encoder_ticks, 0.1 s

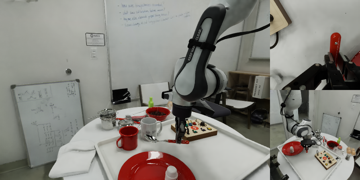R joints 4 43 3 -127 2 171 -47, 517 72 72, 3 4 -100, -79 62 1, 14. Camera 128 485 429, 85 -46 -24, -48 -88 -2
2094,2532,2082,603,2066,3994,1509,14

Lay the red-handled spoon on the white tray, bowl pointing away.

2118,2516,2066,559,2128,4026,1595,0
